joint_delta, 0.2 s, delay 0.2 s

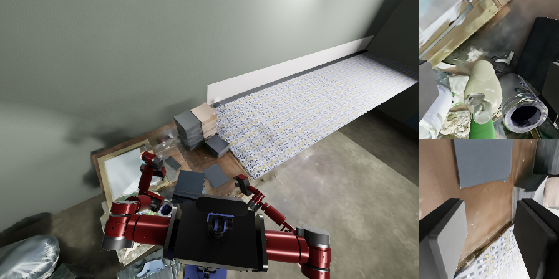R joints 119 -84 33 72 11 -35 111, 493 -157 132, 62 48 -62, 49 38 78, 35. L joints -114 -90 105 -116 -12 138 -22, 377 431 268, 0 -3 -100, -1 -100 3, 78. Camera -125 34 1370, 63 4 -77, 11 -99 3

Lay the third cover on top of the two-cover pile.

done
